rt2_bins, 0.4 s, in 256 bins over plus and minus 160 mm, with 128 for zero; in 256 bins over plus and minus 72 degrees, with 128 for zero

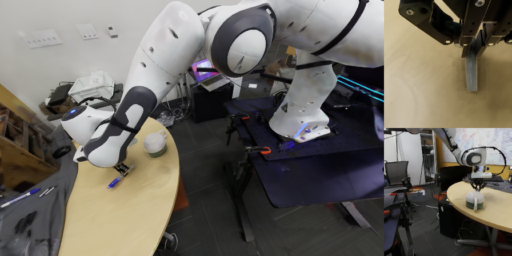R 765 71 31, 6 3 -100, 83 -56 4, 15. Camera 422 375 558, 1 -71 -70, -99 9 -10

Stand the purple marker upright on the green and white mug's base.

0 98 92 196 167 105 127 255
